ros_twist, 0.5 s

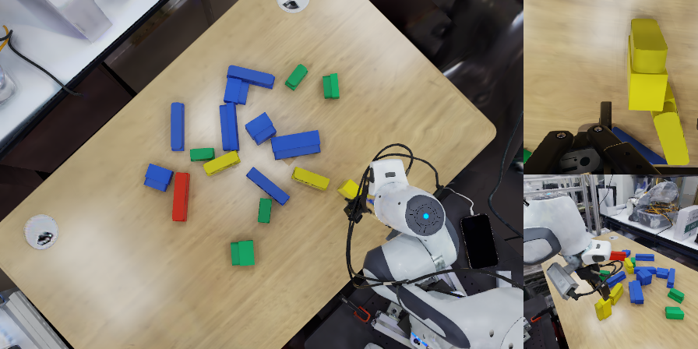R 386 -80 143, 21 -1 -98, -8 100 -3, 63. Camera 520 119 1339, 5 -5 -100, -71 -70 0

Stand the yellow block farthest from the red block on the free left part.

twist: {linear: {x: -0.001, y: 0.001, z: -0.093}, angular: {x: 0.02, y: -0.01, z: -0.01}}
gripper: {position: 0.062}
